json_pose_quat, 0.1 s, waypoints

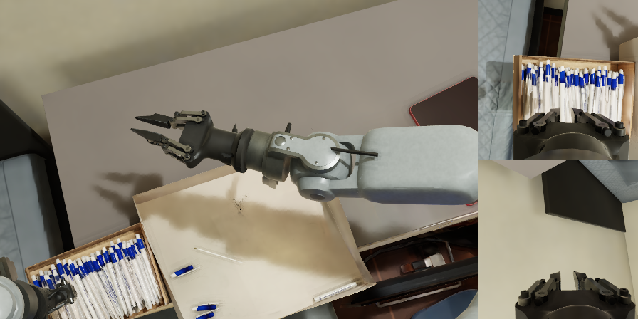R 498 32 326, 57 80 -17, -80 59 9, 22. L 297 256 129, 10 -13 -99, 9 -99 14, 19. Camera 152 -24 1248, 25 -8 -96, -32 -95 0
{"right": {"position": [0.498, 0.032, 0.326], "rotation": [0.559, -0.318, 0.696, 0.320], "gripper": 0.022}, "left": {"position": [0.297, 0.256, 0.129], "rotation": [0.067, 0.995, 0.048, 0.049], "gripper": 0.019}}

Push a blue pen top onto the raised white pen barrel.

{"done": true}
